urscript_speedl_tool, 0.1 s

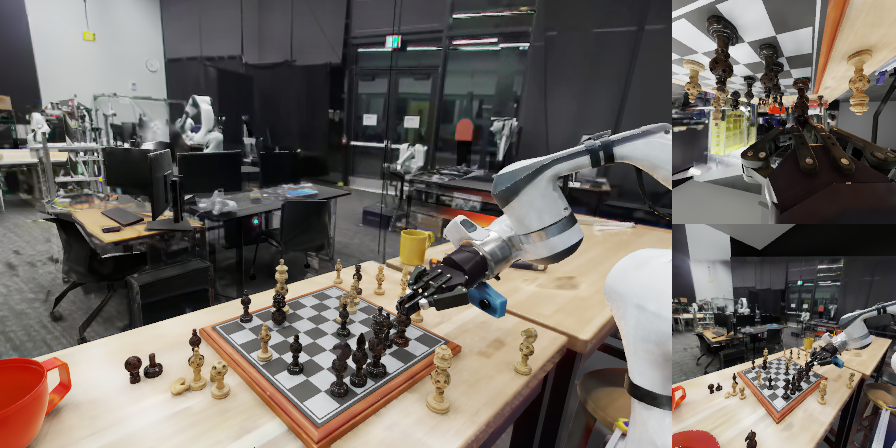R 142 294 591, -82 40 -41, 45 0 -89, 14. Camera 418, 1 25 97, 100 -5 0

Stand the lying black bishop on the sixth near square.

speedl(in_tool([0.000, 0.000, 0.000, -0.01, -0.03, 0.01]), a=5)
rq_move(255)
